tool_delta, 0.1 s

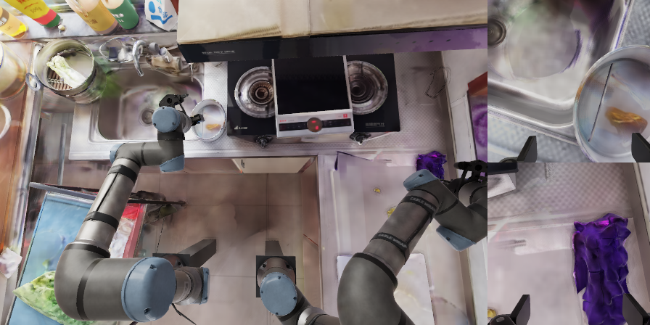R 602 976 89, 4 94 32, 99 -1 -11, 87. L -316 994 324, -9 97 25, 94 0 33, 87. Camera 1309, -9 98 16, 100 9 0

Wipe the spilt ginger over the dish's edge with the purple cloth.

R441557531501501502500 L500500500
